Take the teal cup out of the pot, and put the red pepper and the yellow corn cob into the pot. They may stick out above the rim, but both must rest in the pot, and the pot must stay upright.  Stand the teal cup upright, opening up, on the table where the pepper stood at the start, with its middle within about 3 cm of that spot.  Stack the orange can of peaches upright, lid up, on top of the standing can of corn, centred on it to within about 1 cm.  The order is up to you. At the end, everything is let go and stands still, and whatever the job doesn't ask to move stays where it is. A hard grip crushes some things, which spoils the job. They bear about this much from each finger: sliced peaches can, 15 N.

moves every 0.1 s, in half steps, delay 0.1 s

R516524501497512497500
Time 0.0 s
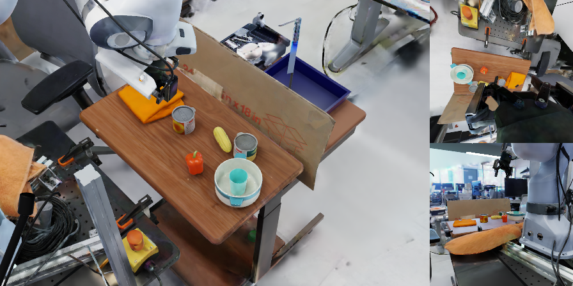C552 R457718457479596517420473554088e374613388

R531550501493524496500
R548574501490534493500
R554590499485540494500
R545576496487532494500
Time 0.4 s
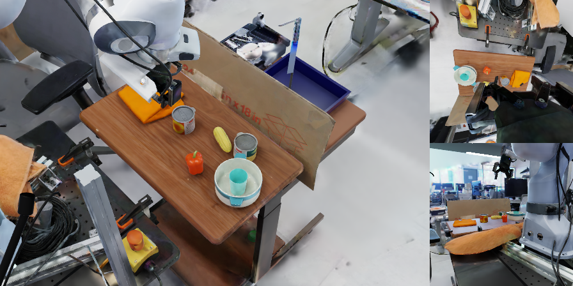C552 R462725457483597516427476565088e377613392

R545576496487532494490
R549576495486536492490
R543560496488530492492
R545568496488532492500
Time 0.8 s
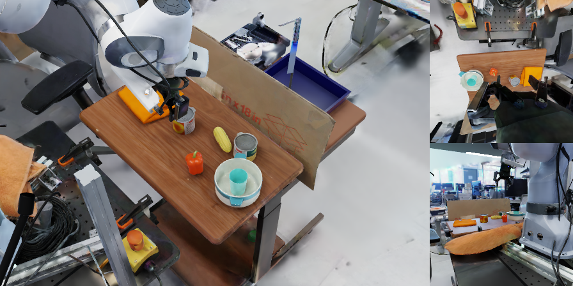C552 R468736457487598513438482577078e384615398

R549572497486536492500
R542562498488530492500
R544570500488532492500
R548576501486534492500
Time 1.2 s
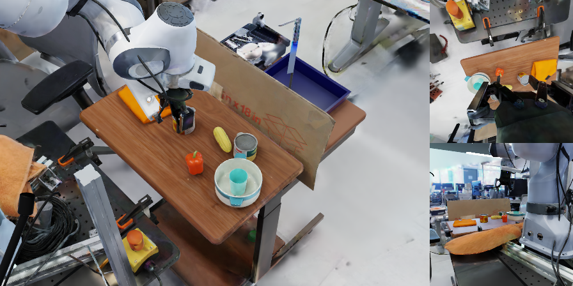C552 R473745457492599510450488586078e390617404

R541564501488530492500
R541572501488532492500
R539572503488532492500
R534568504490530493500
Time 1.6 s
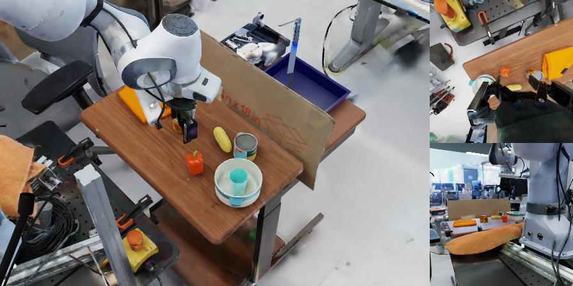C552 R477754457495600506463493592078e395620409

R526562505491522493500
R521554506493516494500
R515544504495510496500
R514536502495508496500
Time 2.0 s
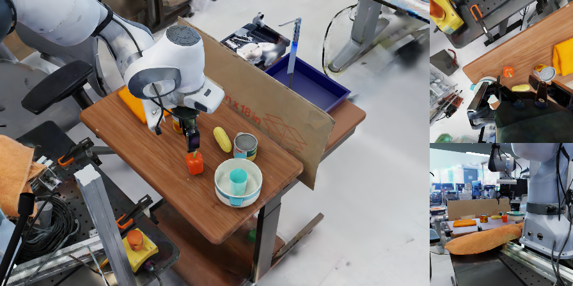C552 R481764457498600502473497596078e400624415

R512530501497506497500
R510526503497506497500
R507524504497506497500
R507522504499506498500
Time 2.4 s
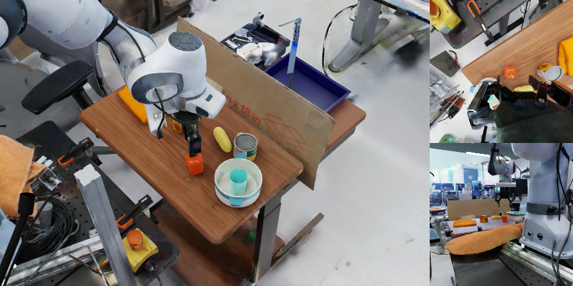C552 R482768457498600501475499597078e403626418

R507522504499506498500
R507518504
R505512504
R503508505
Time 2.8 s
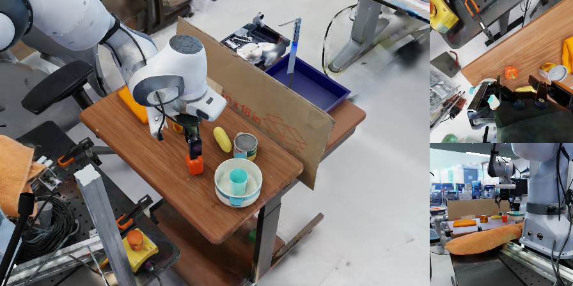C552 R482770457499600500476500597078e404627419

R503504505
R503502505
R501502504
R501502504
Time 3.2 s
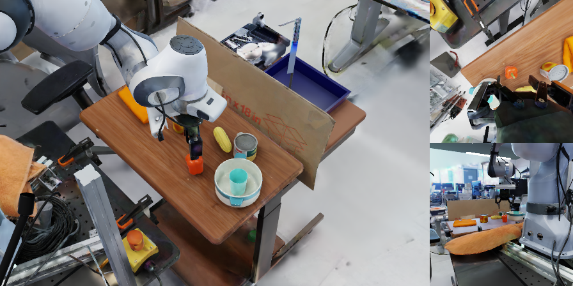C552 R483770457499600500477500597078e404627419

R499502504
hold
hold
hold
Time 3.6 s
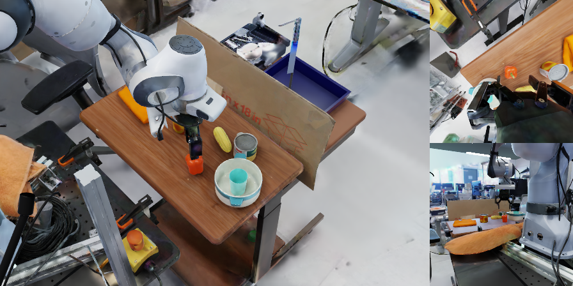C552 R483771457499600500478500597078e405627420

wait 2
R504528501500506500500
R508556502500510500500
R508574500500510500500
R506582502498506499500
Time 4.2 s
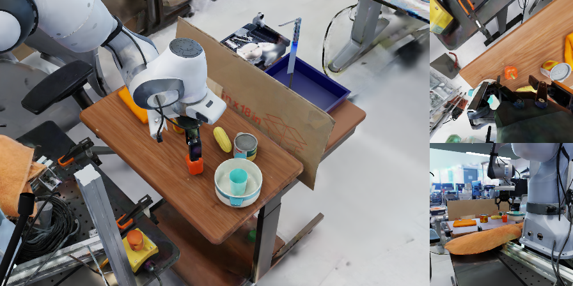C552 R483775457500600501481499598078e406630422

R506572502
R508556502
R508534502
R508516502
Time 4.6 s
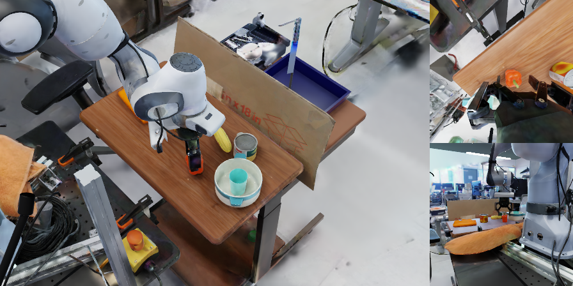C552 R483784457500600499483501598078e410634426

R506504502
R506498502
R504498501
hold
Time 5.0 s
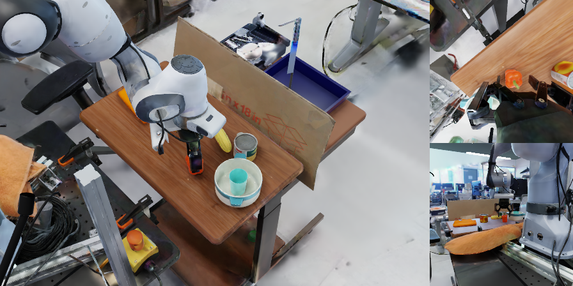C552 R484786458500600499483501599078e411636427

hold
hold
R498498499499498502460
R498498499499498502460
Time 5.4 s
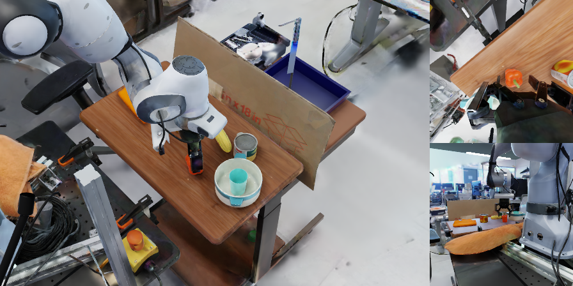C552 R484786458500600500484500599075e412636426

R498498499500498500460
R497498497499498502460
R497500497499498502460
R497500497499498502460
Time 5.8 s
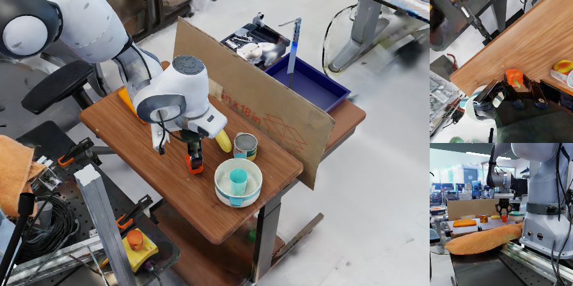C552 R484786458500600500483500599040e412636426

R497500497499500502460
R497500497499500502460
R497500497499500502460
R497500497
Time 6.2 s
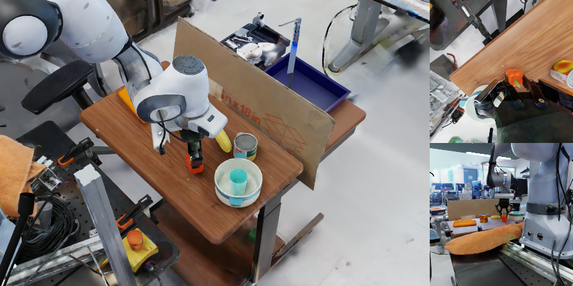C552 R484786458500600500483500598040e412636426

R497500497
hold
hold
R495470495
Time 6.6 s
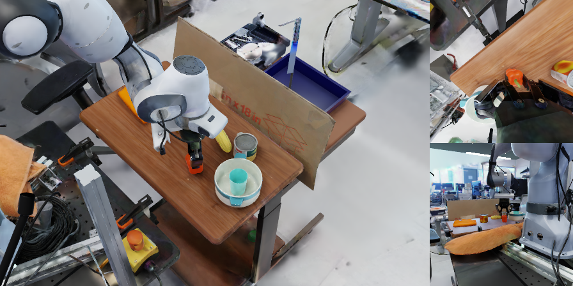C552 R484786458500600500483500598040e412635426

R496442493
R489432466
R485430437
R479440421
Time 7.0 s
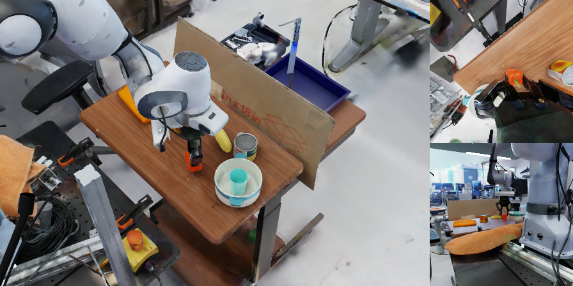C552 R484780455498600500483499599040e410632423

R470462408
R468480408
R470492415
R481496436500498494490
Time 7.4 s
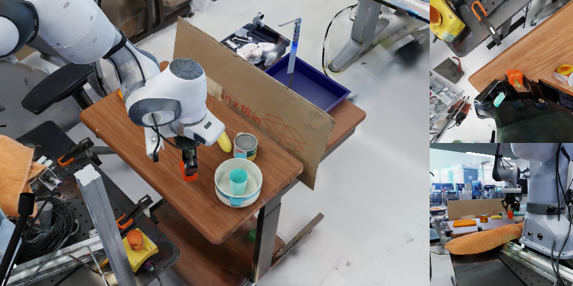C552 R480777444496600500483500599040e407628418

R493508460500498492490
R500516477501498490490
R504522487501498490490
R507524490501500490490
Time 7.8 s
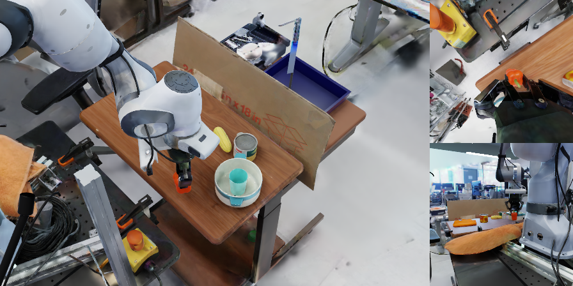C552 R477779437496600499483500598040e406627415

R510522495503500490490
R513522499502500492490
R514520502502500492490
R515522504502500492490
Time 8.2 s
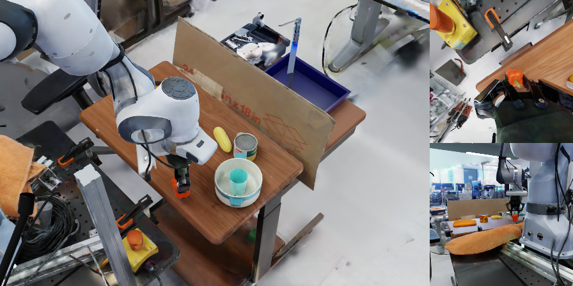C552 R476782435496600499482500598040e408628416

R517522505501500490490
R519522505501500490490
R519516505501500490490
R519510505502502492490
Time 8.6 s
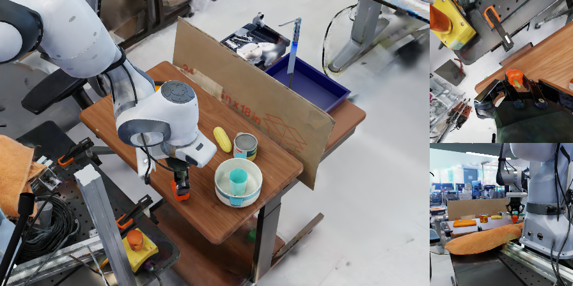C552 R475784435496600499482500598040e409629417

R519506505502502492490
R522502504502502492490
R522502504502500492490
R521502506500500492490
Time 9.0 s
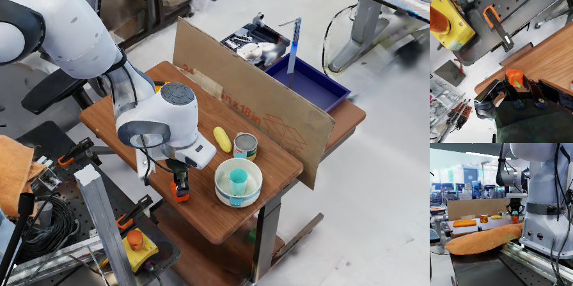C552 R475785435496600499483500598040e410629417

R517502505500500492490
R511504505
R505502504
hold
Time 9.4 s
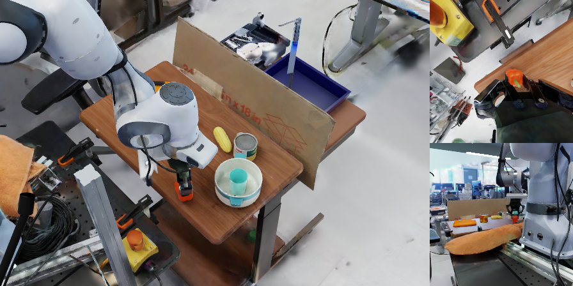C552 R478785436500600500482500598040e410630417

hold
hold
hold
hold
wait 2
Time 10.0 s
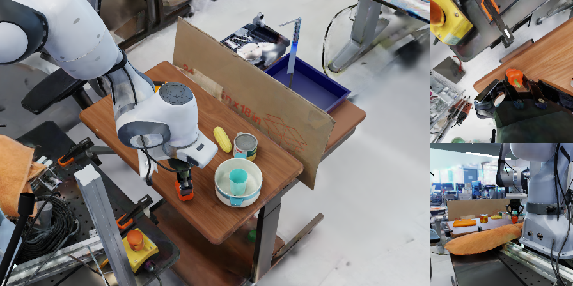C552 R478785436500600500482500598040e410630418

R499500498500502500529
R499500496500502500529
R499500496500502500529
R499500496500500500522
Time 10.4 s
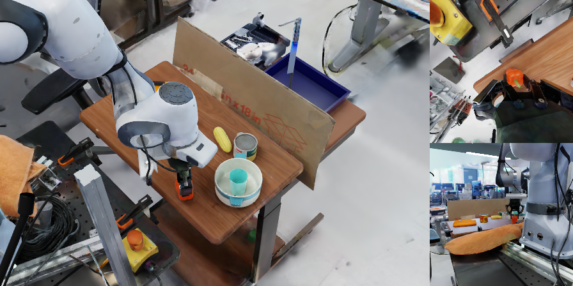C552 R478785436500600500483500598056e410630418

R499500498500500500512
hold
hold
hold
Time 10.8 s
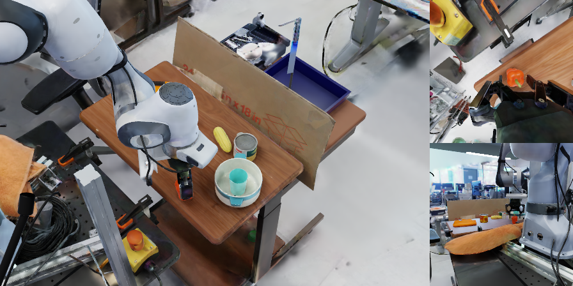C552 R478785436500600500483500598068e410630417

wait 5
R500470500
R500442500
R516414502
R526392505
R548408507
R570432510
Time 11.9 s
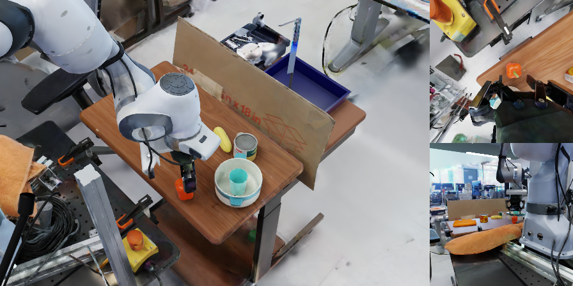C552 R483774437502600501483499598068e406627415

R577460507498500506500
R585484508496498507500
R590500505494498507500
R591510503494498507500
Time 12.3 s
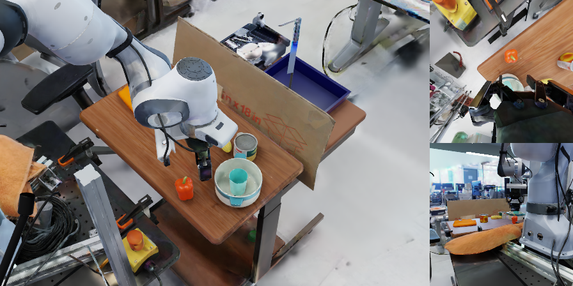C552 R493768439503600502484498599068e407627414

R570512501496496507500
R562514501496496507500
R553514503498496508500
R548512505498496506500
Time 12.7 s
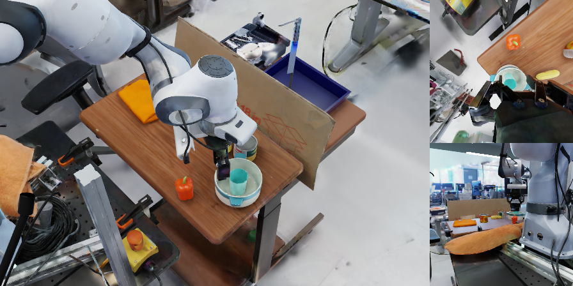C552 R503769440503600500484500599068e412631417

R542510506500496506500
R534510505500496508500
R528508504500496508500
R526508503500496508500
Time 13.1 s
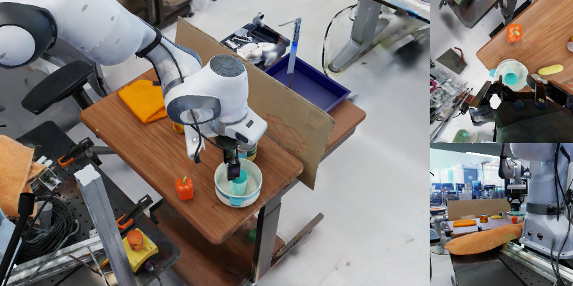C552 R507770440503600500485501599068e414633419

R524508505500496506500
R524508505500496506500
R518508503502496507500
R512506501502496509500
